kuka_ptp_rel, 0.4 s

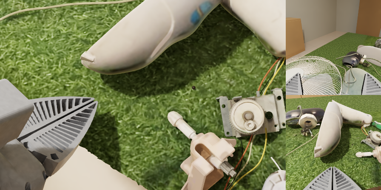R joints -15 -64 -59 -104 58 -25 10, 599 -117 31, 54 55 -64, 72 -69 0, 0. L joints 126 -14 -6 -164 3 16 -16, 345 259 194, 94 0 -34, 1 -100 1, 119. Camera 666 -386 796, -1 35 -94, 100 0 -1

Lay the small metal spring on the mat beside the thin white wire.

R: PTP_REL {A1 -0.52, A2 0.94, A3 -0.19, A4 0.32, A5 -0.56, A6 0.24, A7 -0.65}
